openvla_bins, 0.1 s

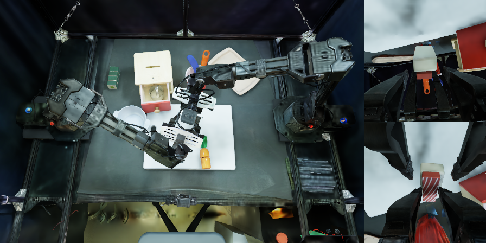R 30 -38 860, -13 47 87, -96 -28 1, 24. L 18 -10 849, 18 -54 82, -95 -30 1, 55. Camera 894, 1 -33 -94

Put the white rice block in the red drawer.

128 128 128 128 128 128 0 128 128 128 128 128 128 234
